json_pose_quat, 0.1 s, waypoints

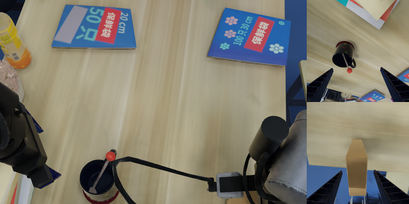R 317 -208 142, 0 0 -100, 99 13 0, 71. L 334 232 186, 10 -14 -99, 82 57 0, 103. Camera 136 -10 884, 44 6 -90, 14 -99 0
{"right": {"position": [0.317, -0.208, 0.142], "rotation": [0.000, -0.661, -0.750, 0.000], "gripper": 0.071}, "left": {"position": [0.334, 0.232, 0.186], "rotation": [0.076, 0.461, 0.883, -0.040], "gripper": 0.103}}

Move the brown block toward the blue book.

{"right": {"position": [0.315, -0.209, 0.131], "rotation": [0.001, -0.656, -0.755, 0.003], "gripper": 0.070}, "left": {"position": [0.334, 0.231, 0.186], "rotation": [0.076, 0.460, 0.884, -0.040]}}
